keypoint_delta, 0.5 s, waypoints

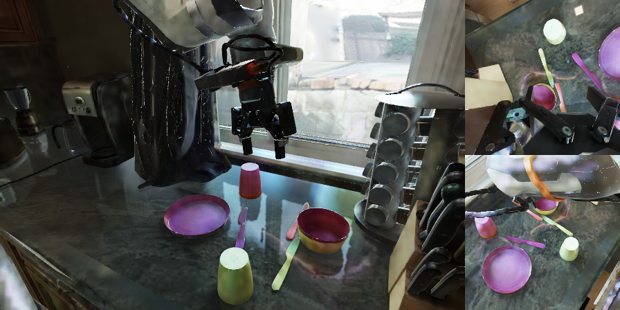R 54 212 456, 9 97 -22, -63 22 75, 88. Camera 457, -2 41 91, 100 4 0

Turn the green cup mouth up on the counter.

R457562467446488461591499508
